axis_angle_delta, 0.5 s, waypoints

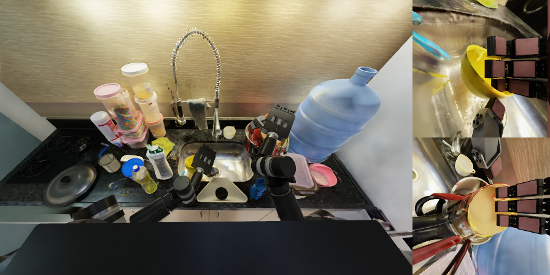R 656 -316 228, 93 35 -11, 32 -92 -23, 38, tips -22 92 161, -34 130 158, -38 151 134, -35 170 108. L 569 11 -62, 24 -61 -75, -90 -43 6, 0, tips -12 -101 154, -26 -110 131, -26 -106 87, -26 -124 63. Base. Camera 110 2 724, 67 -1 -74, -1 -100 0

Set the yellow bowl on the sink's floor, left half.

right position: 0.0 0.0 0.1; rotation: -0.73 -0.64 0.23 0.3; gripper: 3.7; thumb: 0.0 0.0 0.0; index: -0.1 0.0 0.0; middle: 0.0 0.0 0.0; ring: 0.0 0.0 0.0
left position: 0.2 0.0 -1.3; rotation: 0.74 0.03 0.67 2.1; thumb: 0.0 0.0 0.1; index: 0.0 0.0 0.0; middle: 0.1 0.0 0.0; ring: 0.0 0.0 0.0
base: 0.0 0.0 0.0
